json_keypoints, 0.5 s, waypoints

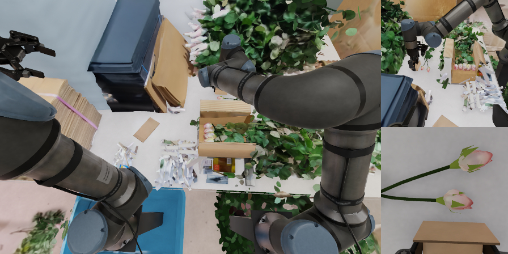R 693 -127 13, 0 0 -100, 5 100 0, 74. L 428 435 435, 7 -86 -50, -100 -9 1, 88. Camera 69 2 761, 46 4 -89, 5 -100 -3
{"right": {"points": [692.7, -127.0, 132.7, 690.7, -174.1, 12.8, 695.3, -80.4, 12.6]}, "left": {"points": [418.9, 538.6, 495.4, 374.0, 430.4, 435.7, 481.1, 439.9, 434.5]}}

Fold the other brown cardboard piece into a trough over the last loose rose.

{"right": {"points": [692.4, -126.6, 147.0, 690.3, -180.5, 27.0, 695.6, -73.0, 27.0]}, "left": {"points": [419.1, 538.3, 495.6, 374.1, 430.1, 435.7, 481.3, 439.8, 434.6]}}
